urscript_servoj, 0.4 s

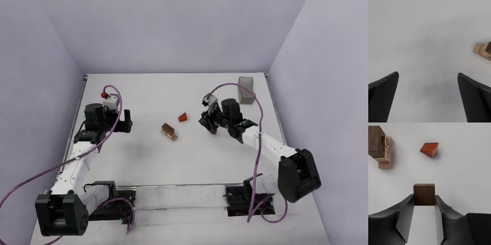R joints 24 75 44 -4 -18 -13, 318 -118 144, 58 60 -55, 72 -69 1, 29. L joints -1 59 41 -18 13 4, 310 263 168, 78 -25 -57, -25 -96 8, 91. Camera -166 18 952, 51 -4 -86, -4 -100 3
servoj([0.4126, 1.3047, 0.7619, -0.0702, -0.3201, -0.2305]) # right
rq_move(173) # right
servoj([-0.0235, 1.0366, 0.7200, -0.3099, 0.2339, 0.0634]) # left
rq_move(0) # left

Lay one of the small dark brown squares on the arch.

servoj([0.5716, 1.4399, 1.0282, -0.3078, -0.1541, -0.1471]) # right
rq_move(208) # right
